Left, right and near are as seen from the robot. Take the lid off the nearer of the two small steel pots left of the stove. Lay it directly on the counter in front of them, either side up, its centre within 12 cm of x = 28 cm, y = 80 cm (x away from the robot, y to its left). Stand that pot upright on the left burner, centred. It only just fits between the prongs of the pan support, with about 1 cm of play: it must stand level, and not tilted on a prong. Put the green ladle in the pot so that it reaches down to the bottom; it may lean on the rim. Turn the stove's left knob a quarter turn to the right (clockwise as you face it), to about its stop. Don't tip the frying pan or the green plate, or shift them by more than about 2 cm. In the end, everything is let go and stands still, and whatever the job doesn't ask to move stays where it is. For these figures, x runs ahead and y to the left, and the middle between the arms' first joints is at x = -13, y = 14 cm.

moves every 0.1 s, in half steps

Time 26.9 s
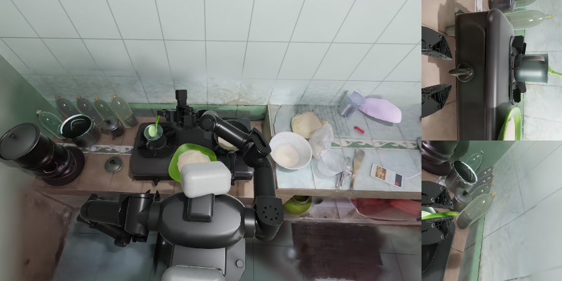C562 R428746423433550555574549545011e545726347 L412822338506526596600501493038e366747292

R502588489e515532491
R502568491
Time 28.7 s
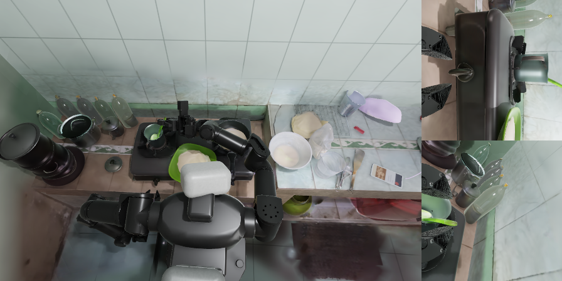C562 R428762422433550555574549545044e546733345 L412822338506526596600501493038e366747292

hold
R511486492
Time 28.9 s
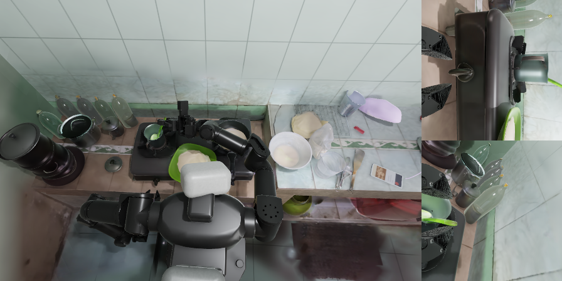C562 R428762422433551555574549545044e547733345 L412822338506526596600501493038e366747292

R519472484
R537454470
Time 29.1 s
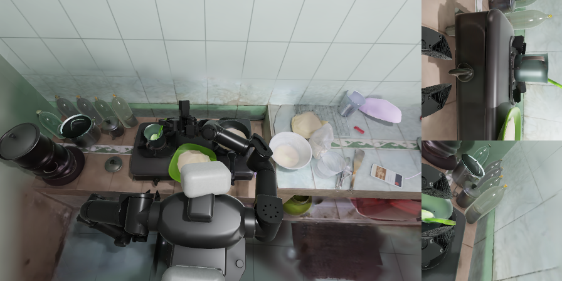C562 R431758419434551555575549545044e550733345 L412822338506526596600501493038e366747292

R549442460
R565440449
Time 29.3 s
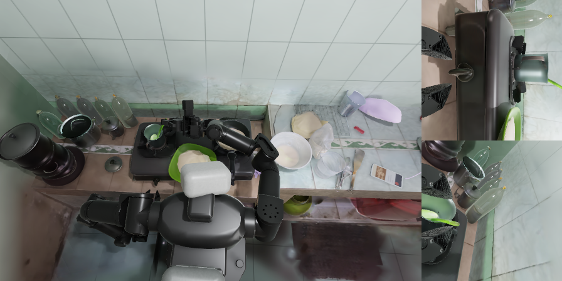C562 R437752415434551555575549545044e557733344 L412822338506526596600501493038e366747292

R574448439
R572462439
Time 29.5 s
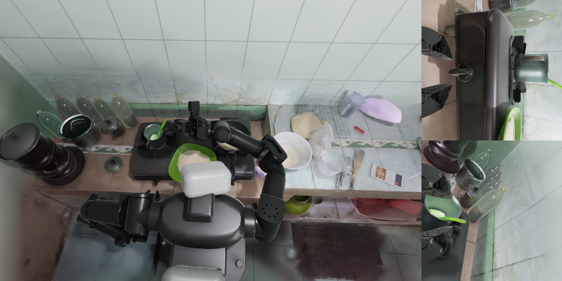C562 R443748410434551555575549545044e563733343 L412822338506526596600501493038e366747292

R563468445
R545478459
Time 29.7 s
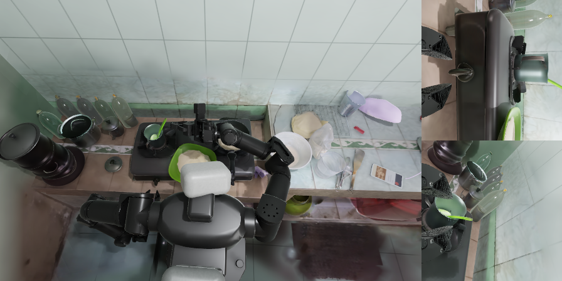C562 R449745405433551555575549545044e570733341 L412822338506526596600501493038e366747292

R531484472
R515494485
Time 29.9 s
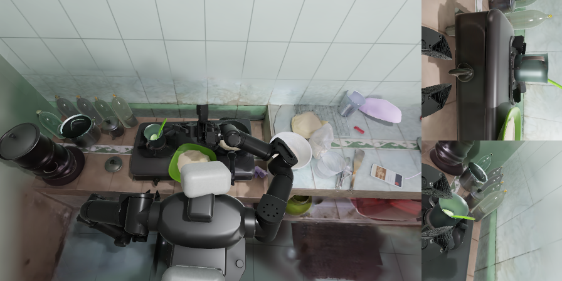C562 R453743402433550555574549546044e573733339 L412822338506526596600501493038e366747292

R506500497
hold
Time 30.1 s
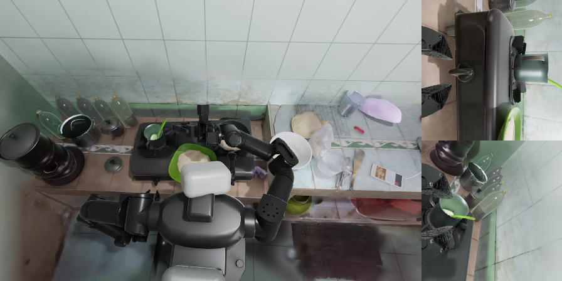C562 R453743401433550555574549545044e574733339 L412822338506526596600501493038e366747292

hold
L501504516
L502510532
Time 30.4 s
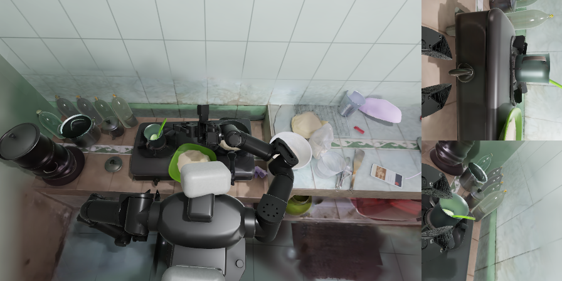C562 R453743401433550555574549545044e574733339 L412823338506526596600501493038e366747293

L505512546
L506512552e500502492
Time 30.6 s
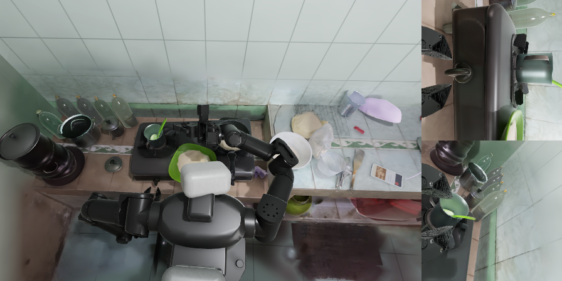C562 R453743401433550555574549545044e574733339 L412824343506526596600501493038e366748294

L505510546e499502486
L497506535
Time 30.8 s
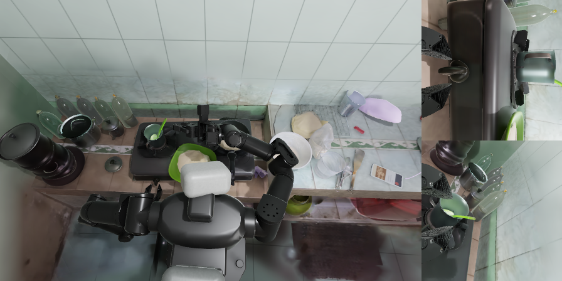C562 R453743401433550555574549545044e574733339 L413826348507526596600501493038e366748292

L498504519500498500462
L502500508500500500462
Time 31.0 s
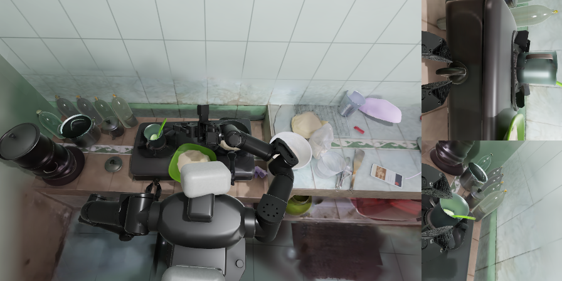C562 R453743401433550555574549545044e574733339 L413826350506526596600501494022e366748293

L501498504500500500472
L501498504500500500487
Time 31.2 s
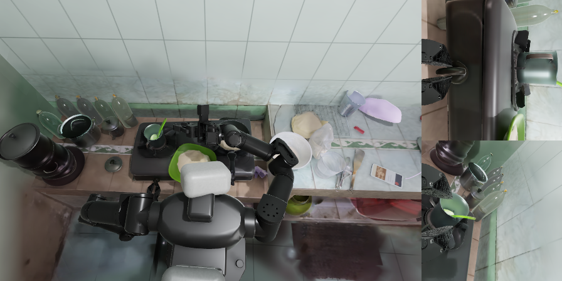C562 R453743401433550555574549545044e574733339 L413826350506527596600501494014e366748293

L501498504502500500487
L501498504502500500487
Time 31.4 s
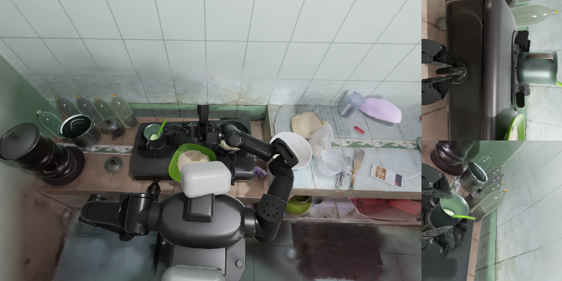C562 R453743401433550555574549545044e574733339 L413826350506526596600501494014e366748293

hold
hold
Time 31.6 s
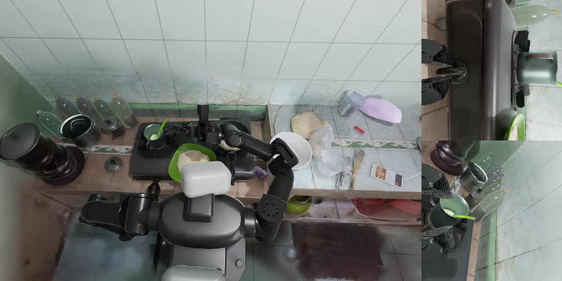C562 R453743401433550555574549545044e574733339 L413826350506526596600501494014e366748293

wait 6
L500498502502500512490
L500498502502500522490
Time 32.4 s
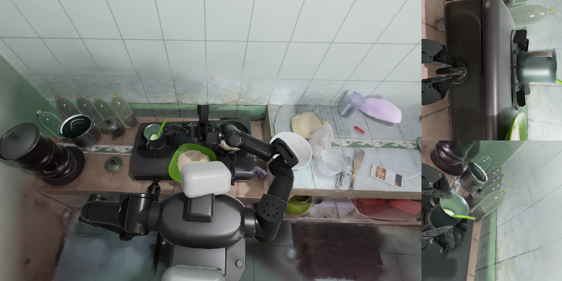C562 R453743401433550555574549545044e574733339 L413826350505526596600504494014e366748293

L501498504503500536490
L498498502503500546490
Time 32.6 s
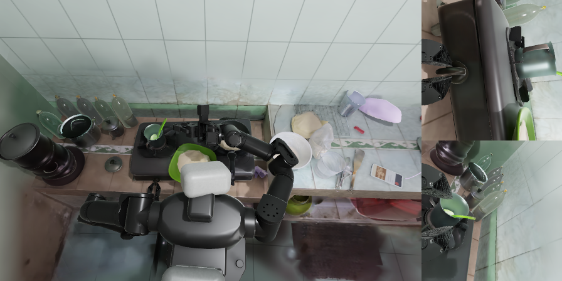C562 R453743401433550555574549545044e574733339 L413826350502525597598517494014e366747293

L500498502502500553490e491488485
L501498504502500555490e494494479
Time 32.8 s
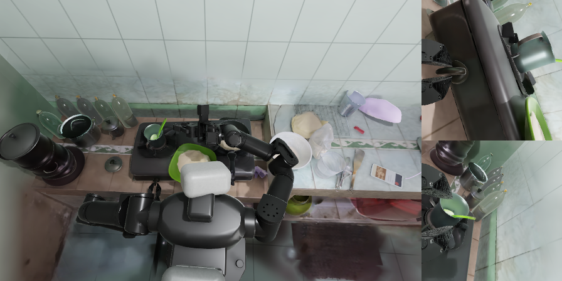C562 R453743401433550555574549545044e574733339 L413826350496524597591541494014e365746292

L499498504504500554490
L498498502504500554490
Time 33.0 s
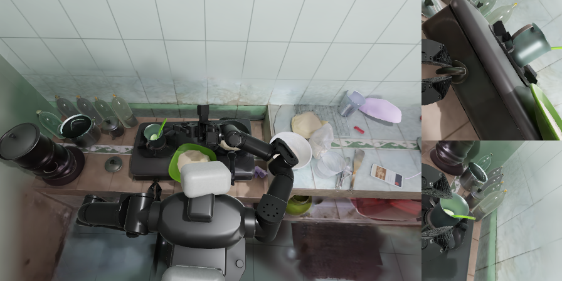C562 R453743401433550555574549545044e574733339 L413826350492521597581559494014e365746291

L500498502505500556490
L500498502503500556490e512524465
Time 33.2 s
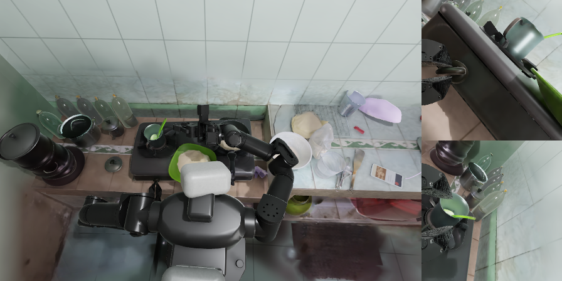C562 R453743401433550555574549545044e574733339 L413826350488517598566575495014e366748289

L498498502504498554490
L498500502504498554490
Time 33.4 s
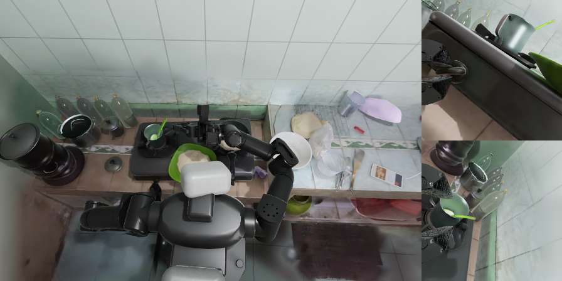C562 R453743401433550555574549545044e574733339 L413826350485512598549587496014e368751285

L498500502504498554490
L498500502504498554490
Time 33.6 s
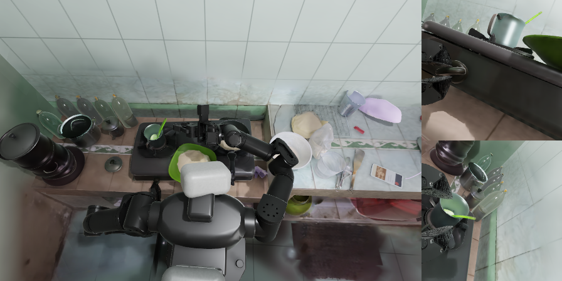C562 R453743401433550555574549545044e574733339 L413827350483507598530595498014e370755281

L498500502504498550490
L498500502503498548490
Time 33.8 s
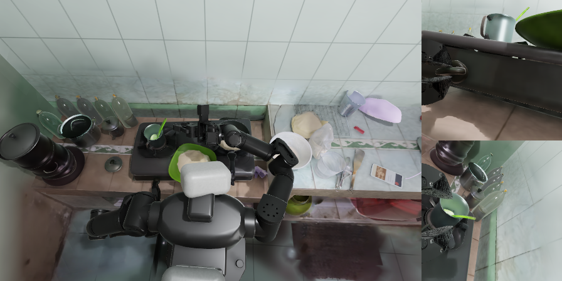C562 R453743401433550555574549545044e574733339 L412827350482503598512599499014e374759278

L498500502503498536490
L498500502503498524490
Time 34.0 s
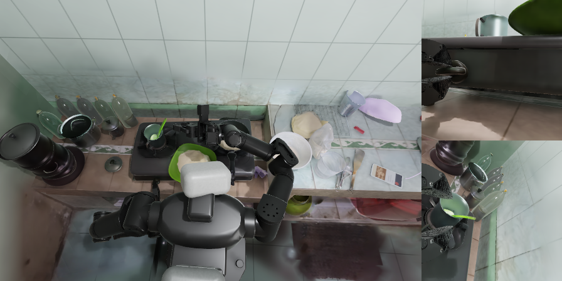C562 R453743401433550555574549545044e574733339 L412827350481500598500600500014e376762276

L498500502500498510490e512510477
Le504502481
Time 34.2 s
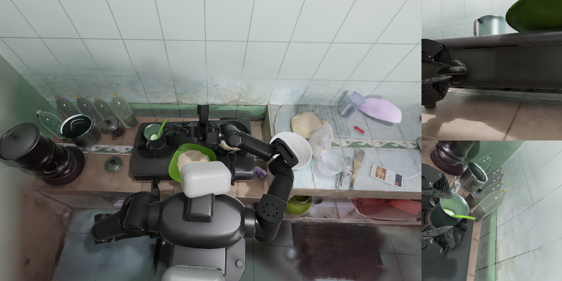C562 R453743401433550555574549545044e574733339 L412827350481499598497600500014e377762275

L496500503
L496500503
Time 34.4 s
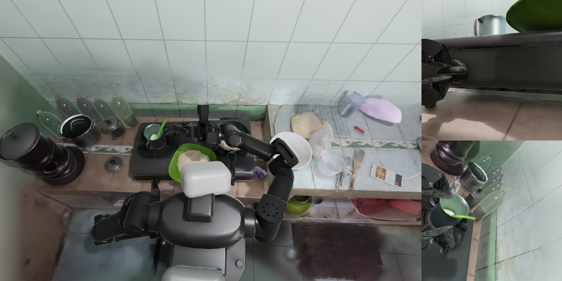C562 R453743401433550555574549545044e574733339 L412827350481499598498600500014e377762274

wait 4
L498500502500500502517
L498500502500500502517
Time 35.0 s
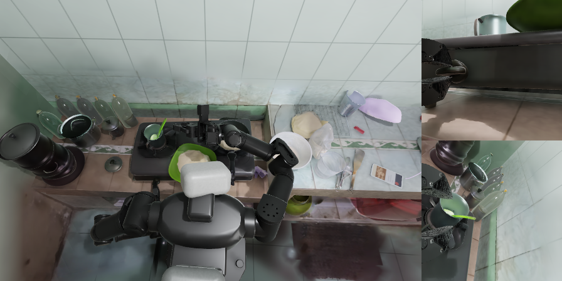C562 R453743401433550555574549545044e574733339 L412827350481499598497600500020e377762274

L498500502500500500515
L500500502500500500506
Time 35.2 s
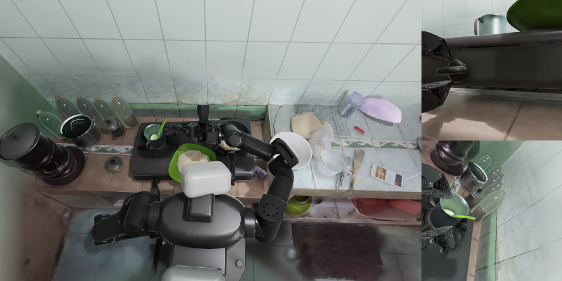C562 R453743401433550555574549545044e574733339 L412827350481499598497600500030e377762274

hold
hold
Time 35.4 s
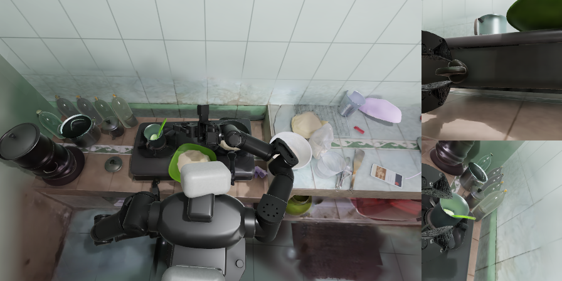C562 R453743401433550555574549545044e574733339 L412827350481499598497600500030e377762274

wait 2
L500498480500500500505
L498494460500500500505
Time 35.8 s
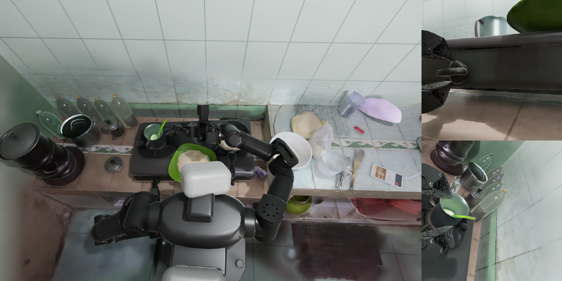C562 R453743401433550555574549545044e574733339 L412826349481499598497600501031e377762274

L495492432500500500511
L492490418500500500509e498478429
